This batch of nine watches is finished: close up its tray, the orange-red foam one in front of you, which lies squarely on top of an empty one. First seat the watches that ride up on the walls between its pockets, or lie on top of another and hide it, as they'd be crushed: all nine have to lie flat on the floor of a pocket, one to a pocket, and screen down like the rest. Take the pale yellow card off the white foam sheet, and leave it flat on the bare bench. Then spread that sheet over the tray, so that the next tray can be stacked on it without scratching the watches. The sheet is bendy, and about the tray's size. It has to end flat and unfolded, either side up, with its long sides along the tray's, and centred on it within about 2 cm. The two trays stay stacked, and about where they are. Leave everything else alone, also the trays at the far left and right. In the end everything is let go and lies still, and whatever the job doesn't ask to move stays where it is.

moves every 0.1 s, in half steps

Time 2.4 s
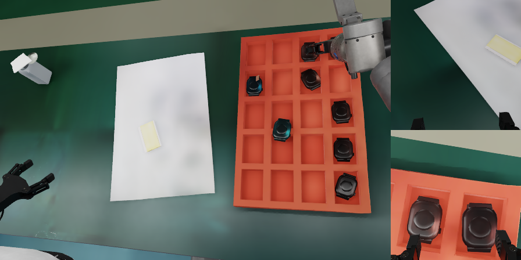C565 R526691359493584553599502511072e556618249 L349670292539559571587500452073e361640176

R546504499496508494500e506484502
R520500500e502492502
R508498500
R504498500
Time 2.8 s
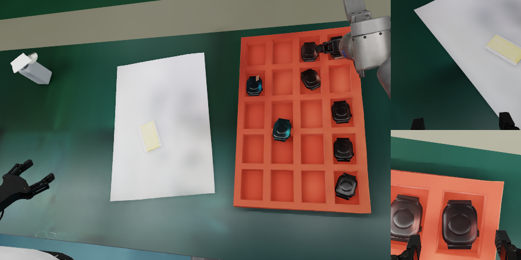C565 R529692359495585552600500508072e556616250 L349670292539559571587500452073e361640176

hold
hold
hold
R500502506500502500478
R500506508500502500478
